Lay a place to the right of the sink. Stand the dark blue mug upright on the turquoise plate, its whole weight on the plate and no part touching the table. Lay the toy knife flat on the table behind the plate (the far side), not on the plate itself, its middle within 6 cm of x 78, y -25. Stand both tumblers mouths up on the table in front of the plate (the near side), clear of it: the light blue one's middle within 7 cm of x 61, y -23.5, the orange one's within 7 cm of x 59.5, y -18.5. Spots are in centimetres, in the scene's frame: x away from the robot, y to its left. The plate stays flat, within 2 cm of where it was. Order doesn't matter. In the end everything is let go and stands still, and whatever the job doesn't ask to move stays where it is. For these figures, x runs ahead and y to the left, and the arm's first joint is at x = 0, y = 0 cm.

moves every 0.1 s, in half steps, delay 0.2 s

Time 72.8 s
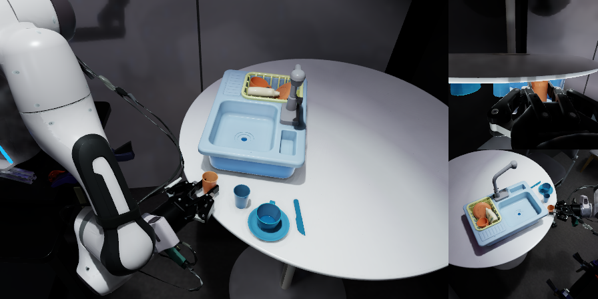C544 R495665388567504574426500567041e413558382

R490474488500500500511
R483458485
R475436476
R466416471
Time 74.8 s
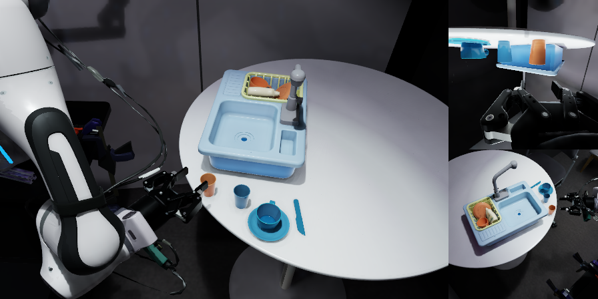C544 R487647379567503574426500567061e406546383

R502506502
R504506499
R504506497
R502506498
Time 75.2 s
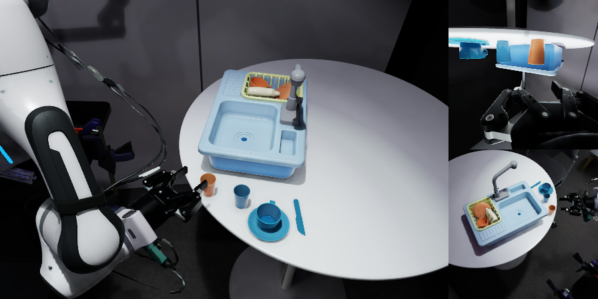C544 R487647380567503574425500567061e406545383

R502506498
R504504497
R504504497
R504504497
R504504497
R504504497
R504504497
R504502497
R504500497
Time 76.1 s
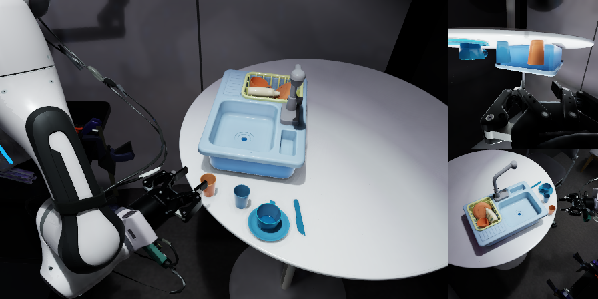C544 R487648380567504574425499567061e406546383

hold
hold
hold
hold
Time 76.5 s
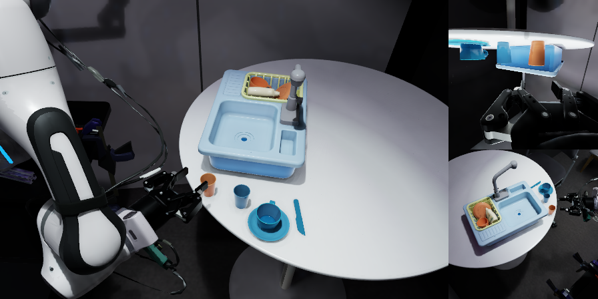C544 R487648379567504575425500567061e406546383

hold
hold
hold
hold
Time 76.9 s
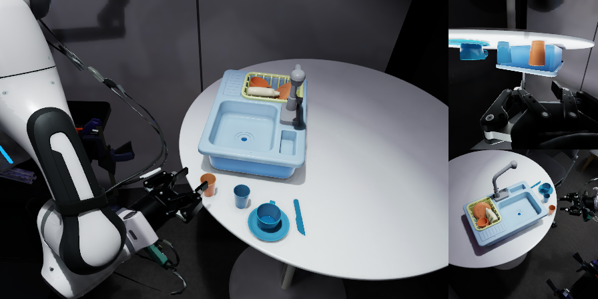C544 R487648379567504575425500567061e406546383

hold
hold
hold
hold
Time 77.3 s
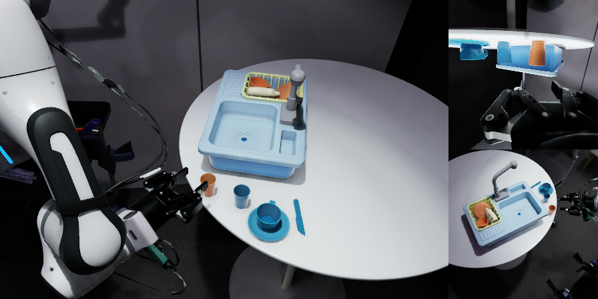C544 R487648379567504575425500567061e406546383

hold
hold
hold
hold
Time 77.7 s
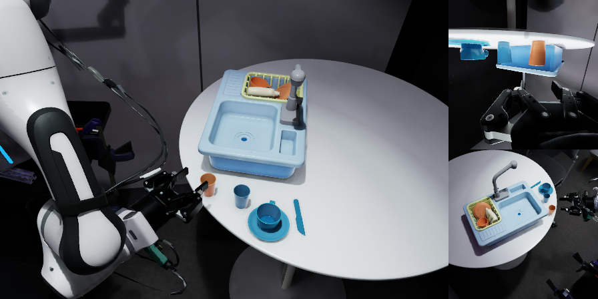C544 R487648379567504574426500567061e406546383

done
